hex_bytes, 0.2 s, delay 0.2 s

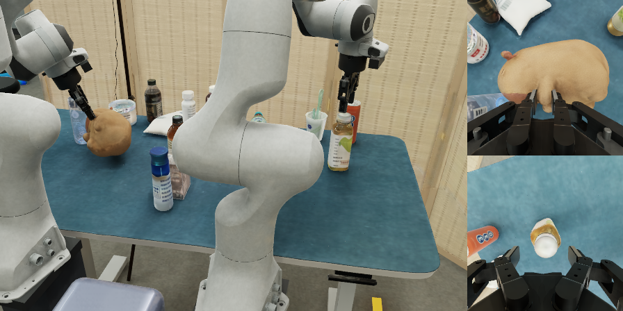R 329 500 1200, 0 100 1, -46 0 -89, 70. L -451 558 1272, 33 93 15, 42 -1 -91, 21. Camera 713, 0 49 87, 100 0 0

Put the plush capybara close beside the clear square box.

7FF7F47FF8008008002C6934A5F8757237F0A3AFF1
